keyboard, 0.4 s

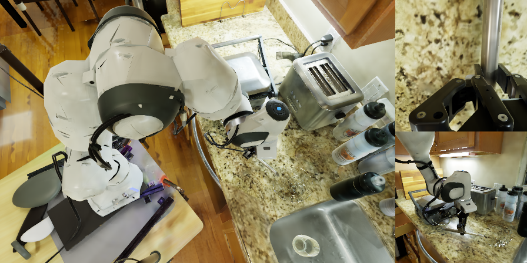R 222 848 308, 1 100 0, 70 -1 72, 21. Camera 871, 0 90 43, 100 0 0

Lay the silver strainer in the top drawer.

> a10 r88 q4 x21
